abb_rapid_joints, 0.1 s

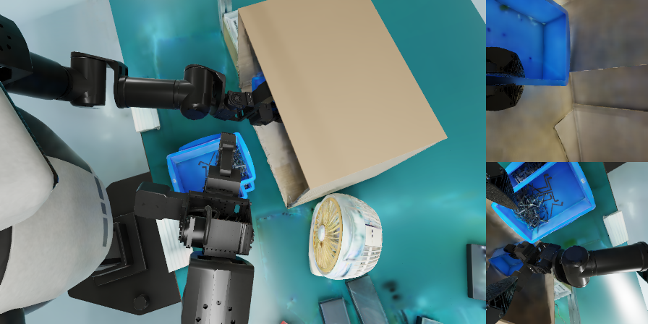R joints -66 -56 72 -141 7 17 55, 334 29 318, 16 65 -74, 42 64 64, 92. L joints -14 18 -22 -84 25 29 13, 600 181 38, 83 -10 -54, -15 -99 -4, 4. Camera 321 -160 952, 8 25 -96, 95 -31 0
T_ROB_R: MoveAbsJ [-65.9,-56.1,72.3,-140.7,6.7,16.6,54.7], vmax, fine, tool0;
T_ROB_R: g_MoveTo 92.1;
T_ROB_L: MoveAbsJ [-13.7,17.9,-21.7,-83.8,25.2,29.0,13.1], vmax, fine, tool0;
T_ROB_L: g_MoveTo 3.6;

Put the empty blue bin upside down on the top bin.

T_ROB_R: MoveAbsJ [-62.9,-58.3,70.8,-145.2,6.8,22.5,48.7], vmax, fine, tool0;
T_ROB_R: g_MoveTo 92.2;
T_ROB_L: MoveAbsJ [-14.0,18.9,-22.6,-84.5,26.7,29.2,13.9], vmax, fine, tool0;
T_ROB_L: g_MoveTo 0.0;
